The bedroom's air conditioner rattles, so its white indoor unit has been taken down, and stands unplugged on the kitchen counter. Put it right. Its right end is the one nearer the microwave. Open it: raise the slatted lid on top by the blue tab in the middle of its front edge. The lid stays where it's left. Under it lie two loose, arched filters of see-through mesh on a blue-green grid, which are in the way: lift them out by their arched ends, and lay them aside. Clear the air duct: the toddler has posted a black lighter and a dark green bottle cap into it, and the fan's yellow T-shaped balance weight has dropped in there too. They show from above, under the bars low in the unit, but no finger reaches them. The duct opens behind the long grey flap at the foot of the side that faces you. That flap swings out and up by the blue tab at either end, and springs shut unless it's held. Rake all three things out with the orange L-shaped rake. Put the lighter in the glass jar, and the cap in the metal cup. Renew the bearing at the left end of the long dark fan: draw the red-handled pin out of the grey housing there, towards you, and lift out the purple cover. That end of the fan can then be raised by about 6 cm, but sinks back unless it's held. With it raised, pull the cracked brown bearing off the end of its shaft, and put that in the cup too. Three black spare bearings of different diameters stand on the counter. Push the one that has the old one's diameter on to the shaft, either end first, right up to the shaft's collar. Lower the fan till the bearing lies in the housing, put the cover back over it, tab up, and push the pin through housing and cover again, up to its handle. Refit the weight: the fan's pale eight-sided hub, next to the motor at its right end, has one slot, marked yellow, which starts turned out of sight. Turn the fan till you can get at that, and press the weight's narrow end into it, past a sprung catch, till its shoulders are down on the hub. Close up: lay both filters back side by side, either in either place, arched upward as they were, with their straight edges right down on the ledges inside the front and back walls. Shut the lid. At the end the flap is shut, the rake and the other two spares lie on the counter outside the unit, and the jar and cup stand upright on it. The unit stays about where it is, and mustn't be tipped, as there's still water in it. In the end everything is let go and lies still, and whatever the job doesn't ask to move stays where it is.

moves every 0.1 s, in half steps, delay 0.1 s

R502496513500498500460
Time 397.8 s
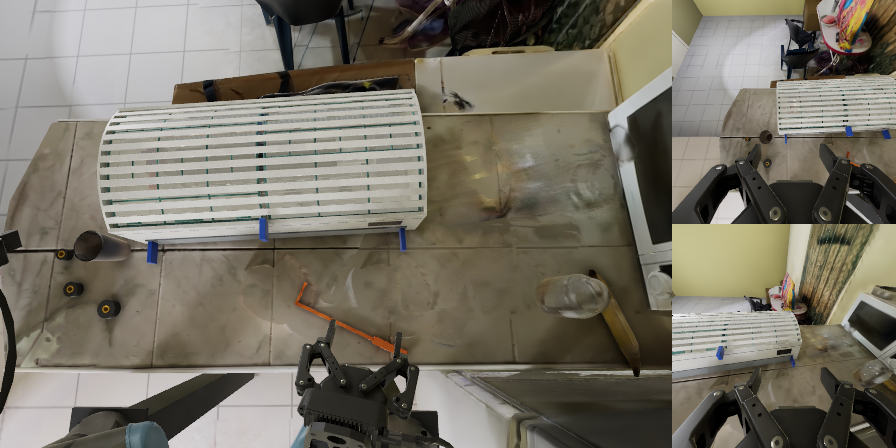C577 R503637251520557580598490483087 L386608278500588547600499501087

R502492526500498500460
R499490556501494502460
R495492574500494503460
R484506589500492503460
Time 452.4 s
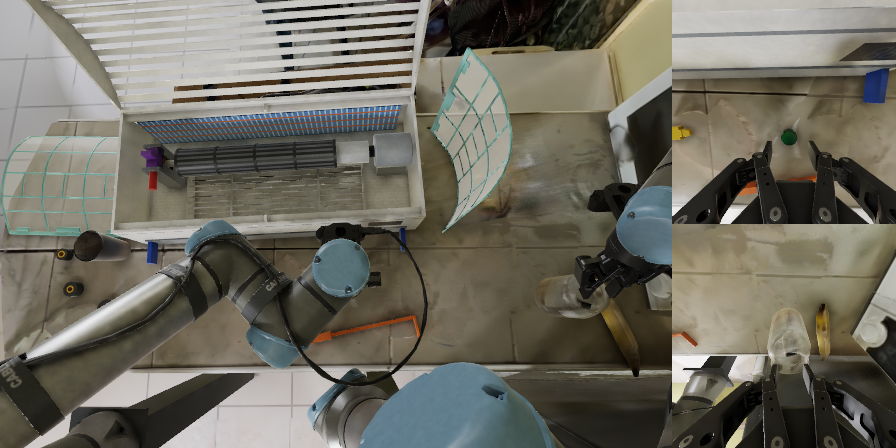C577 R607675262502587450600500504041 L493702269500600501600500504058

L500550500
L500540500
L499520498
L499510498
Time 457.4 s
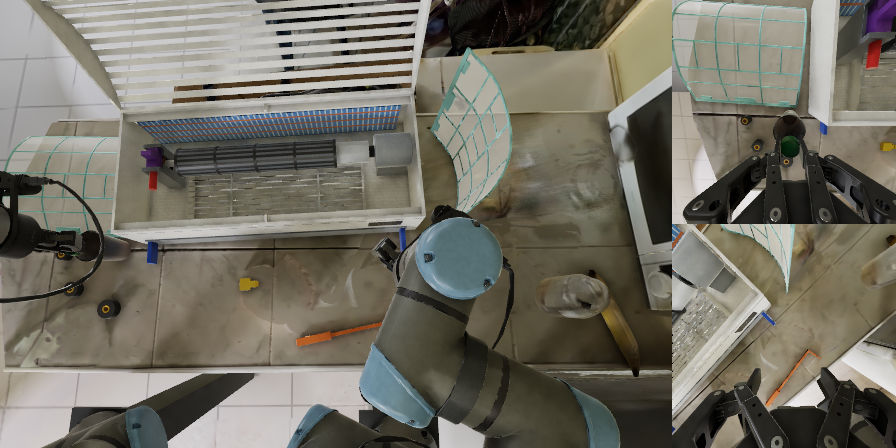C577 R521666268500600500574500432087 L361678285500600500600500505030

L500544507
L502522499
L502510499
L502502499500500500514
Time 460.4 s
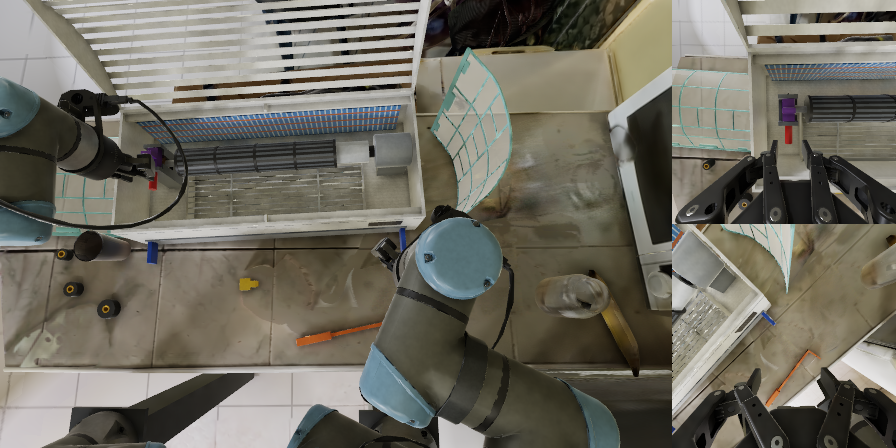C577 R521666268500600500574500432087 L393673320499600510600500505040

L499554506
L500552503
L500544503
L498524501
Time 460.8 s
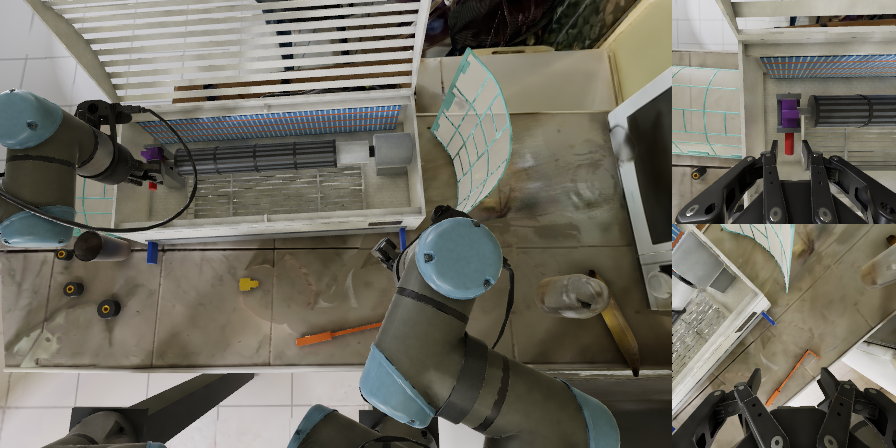C577 R521666268500600500574500432087 L393682320499600510600500505040

L498510501
L500500500
hold
L500500500502500499460
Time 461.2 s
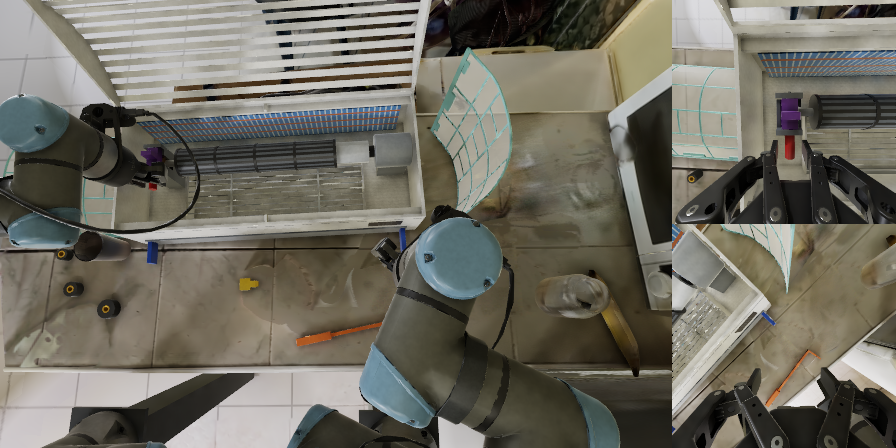C577 R521666268500600500574500432087 L393684321499600510600500505040

L500500500502500499460
L500500500502500499460
L500498500500500500476
L500500500500500500485
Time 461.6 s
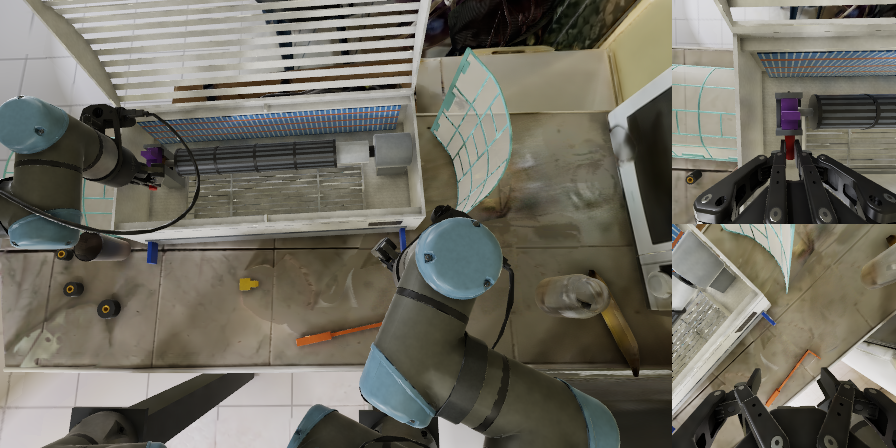C577 R521666268500600500574500432087 L393684321500599510600500505015

L498500501500500500485
L498500501500500500485
L500500490
L500500480
L502500469
L502500466
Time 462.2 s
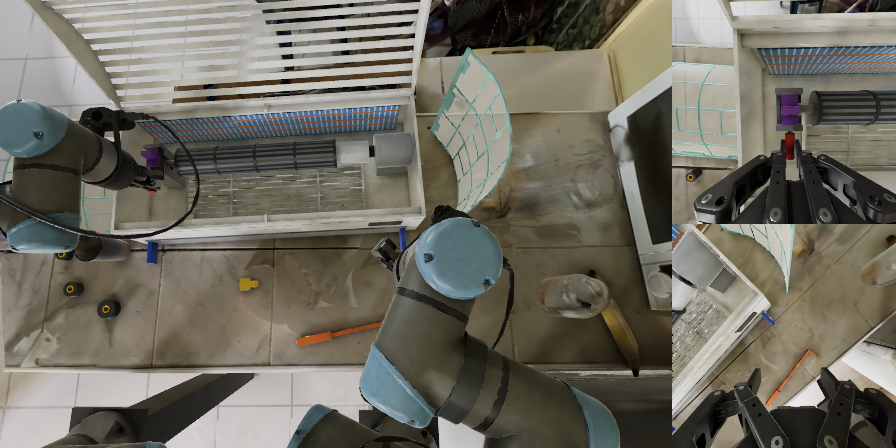C577 R521666268500600500574500432087 L393684318500599510600500505015

L503500463
L502500462
L503500463
L501500464
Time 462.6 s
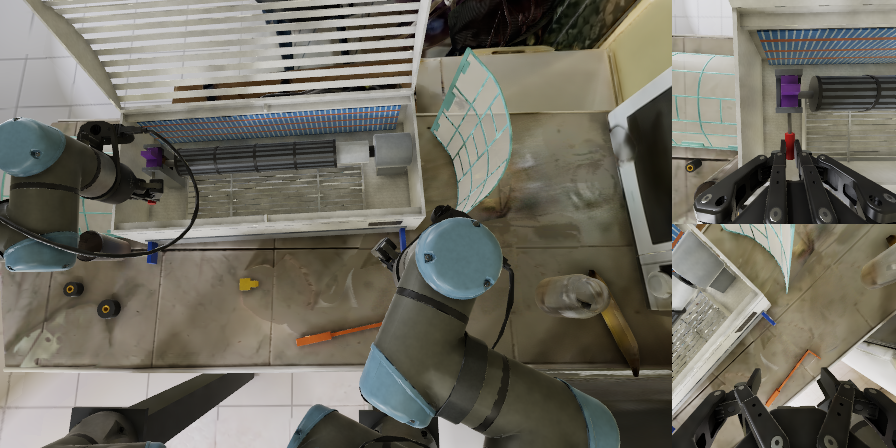C577 R521666268500600500574500432087 L393684312500599510600500505015

L501500464
L501500464
L501494474492500499490
L501488484484500499490
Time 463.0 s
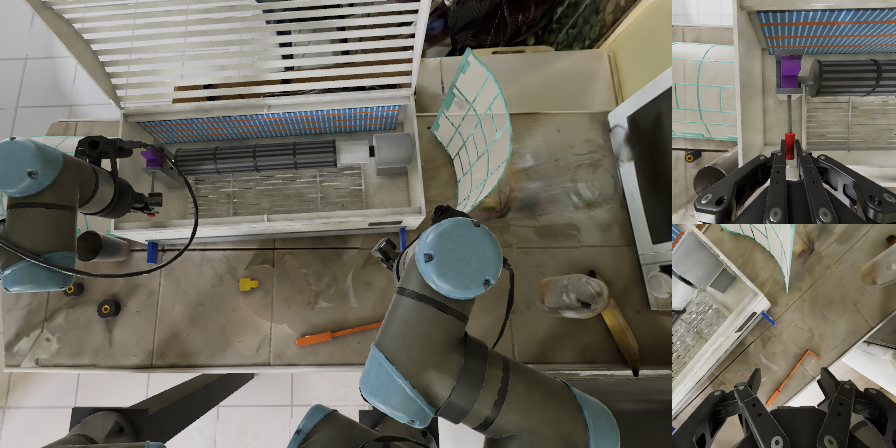C577 R521666268500600500574500432087 L394684305500600510600500505015

L500470493480500500490
L501462494483500500490
L501442492492500499490
L502434486
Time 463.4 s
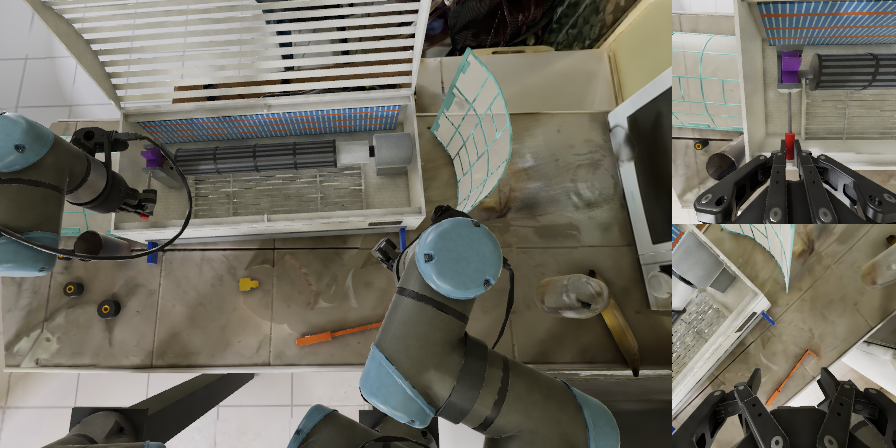C577 R521666268500600500574500432087 L393678304500600499600500505015

L508442454504500499490
L515460427507500500490
L526486387507500500490
L529496371
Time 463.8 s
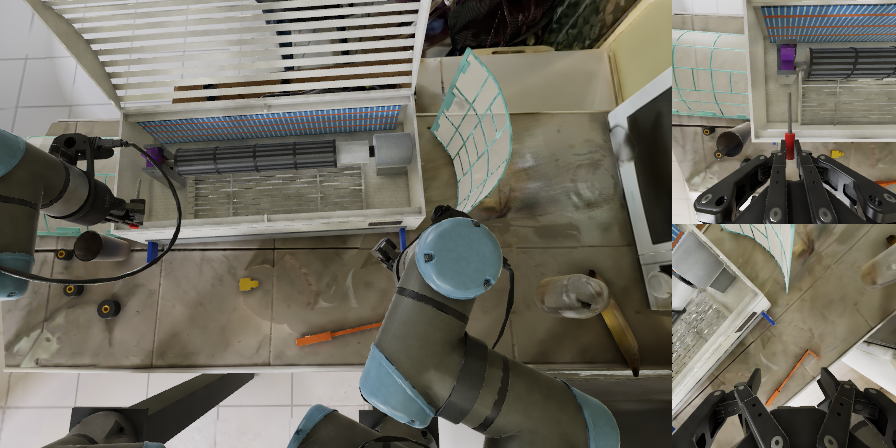C577 R521666268500600500574500432087 L395669294500600501600500505015

L533506359503500500490
L532506362503500500490
L528532383
L521556407503502500490
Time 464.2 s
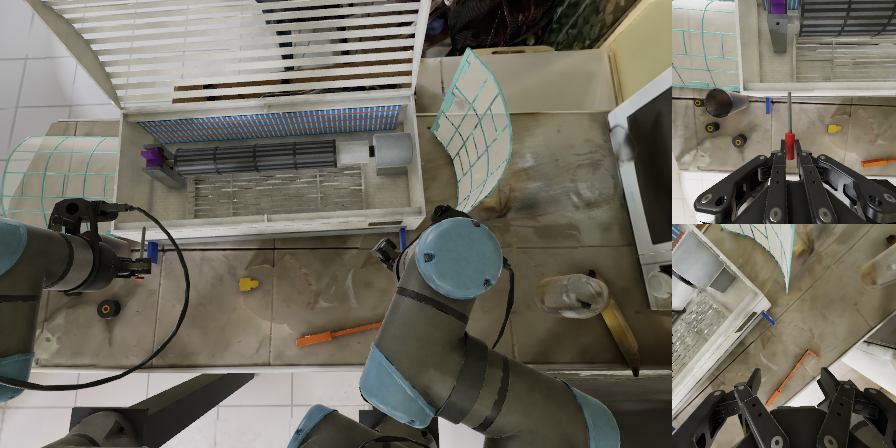C577 R521666268500600500574500432087 L401670270500600504600500505015

L512600449
L507626475
L501640494
L501634494
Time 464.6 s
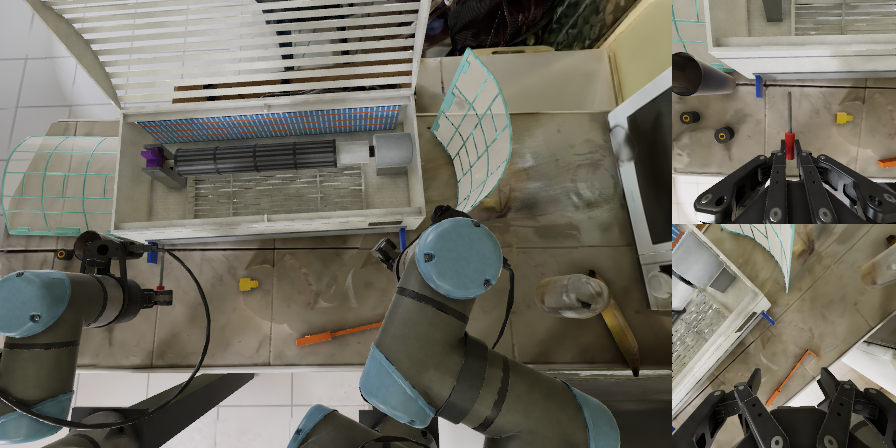C577 R521666268500600500574500432087 L403688261500600505600500504015

L500606497
L500582497
L502554499
L500542497
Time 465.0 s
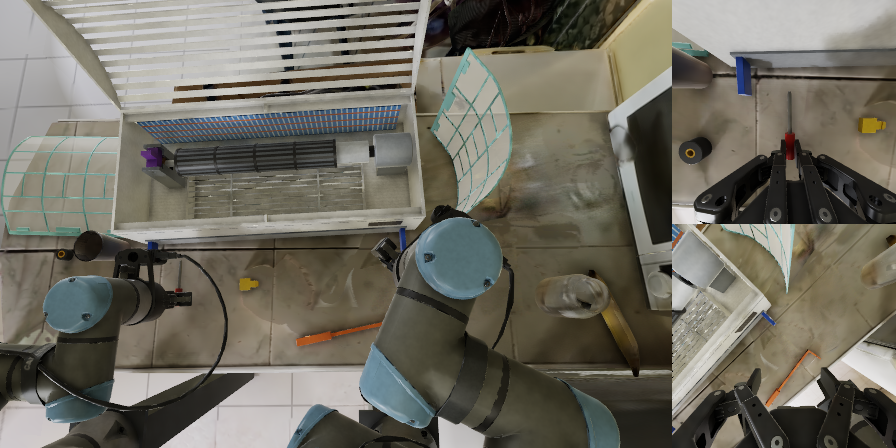C577 R521666268500600500574500432087 L403706260500600505600500504015

L502522499
L500510497
L500502497500500500521
L500502497500500500521
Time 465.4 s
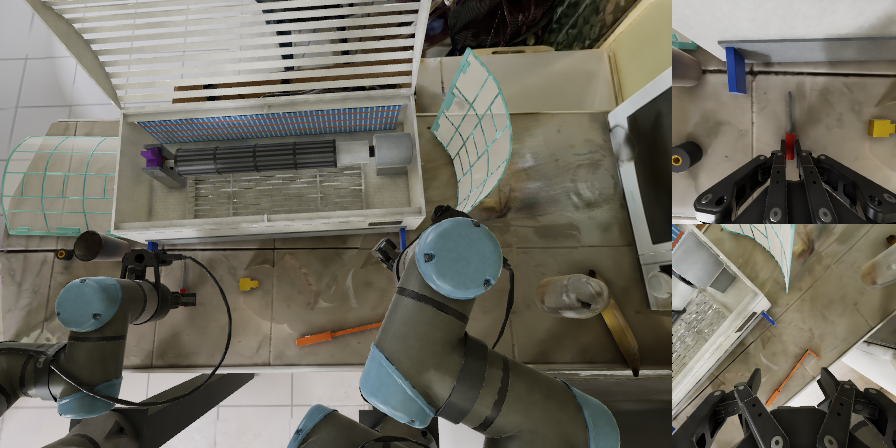C577 R521666268500600500574500432087 L403710260500600505600500504015

L500500500500500500521
L500500500500500500513
hold
hold
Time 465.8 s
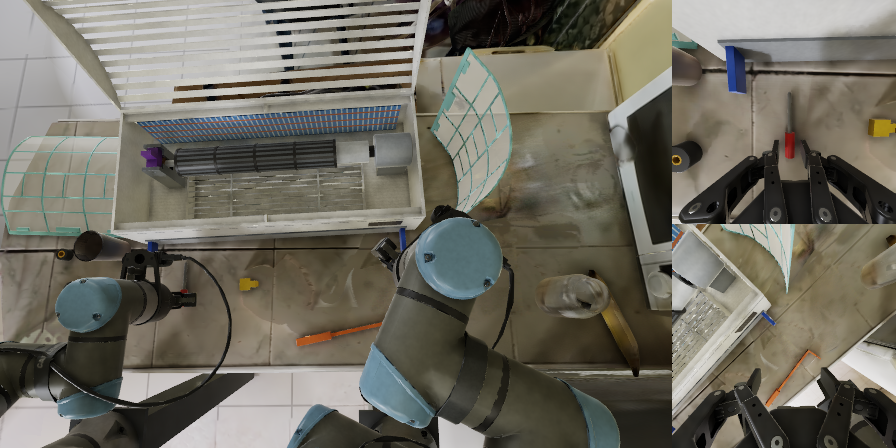C577 R521666268500600500574500432087 L403710260500600505600500504036

L500486500
L500472500
L498434511503500500509
L498410521504500499509
L492390553507500500509
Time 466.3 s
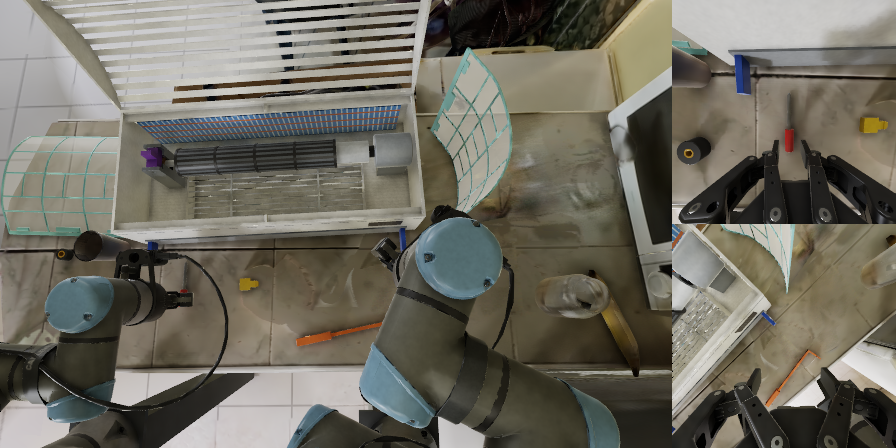C577 R521666268500600500574500432087 L403703261500600506600500504040

L490392577510500500500
L486402605511500502500
L483414612511500502500
L480430621508500501500
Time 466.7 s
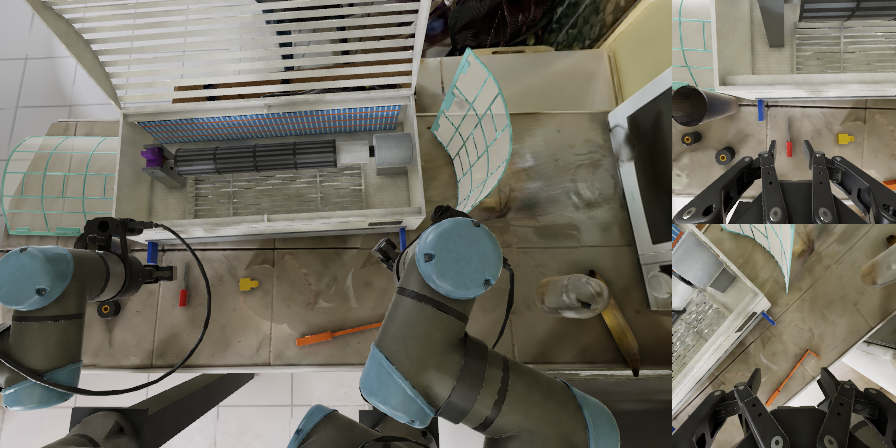C577 R521666268500600500574500432087 L401684276499599512600500504045

L480436624510500500500
L480446631510500500500
L480450634510500500500
L481460636510500500500
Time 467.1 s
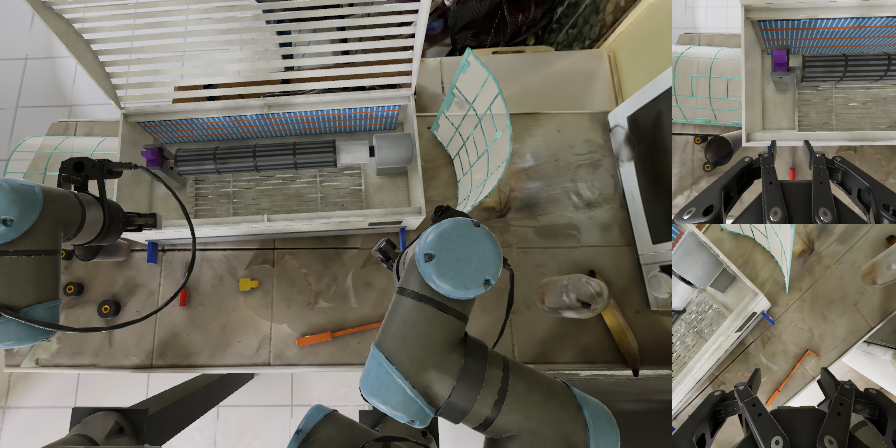C577 R521666268500600500574500432087 L398673295499598517600500504045

L479464637510500500500
L481480623507500500500
L485492611507500500500
L490504574
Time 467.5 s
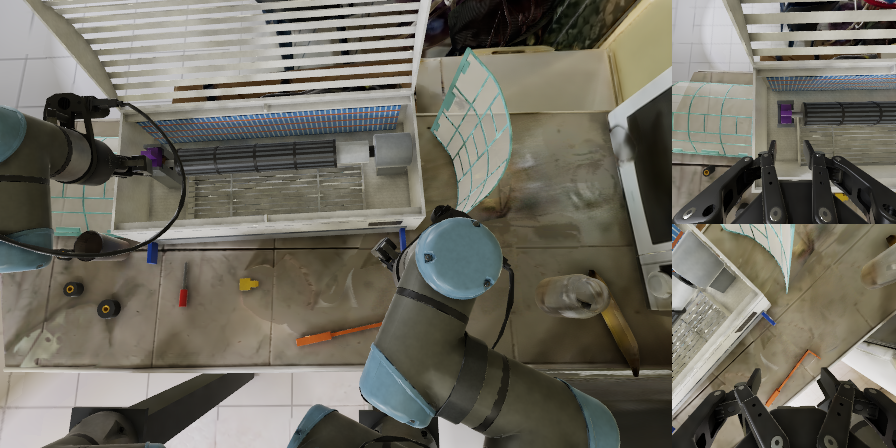C577 R521666268500600500574500432087 L394667322499597523600500504045

L492506550506500501500
L495504521
L498500511
hold
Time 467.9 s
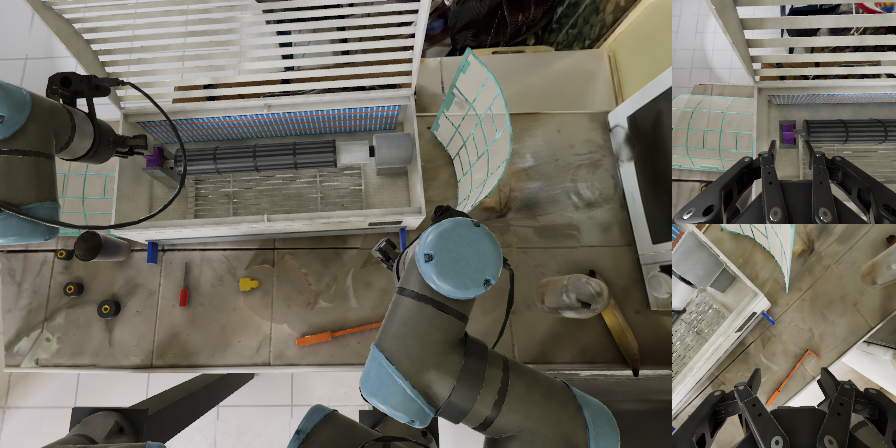C577 R521666268500600500574500432087 L393668331499597526600500504045

hold
hold
hold
L498514504
L498526507
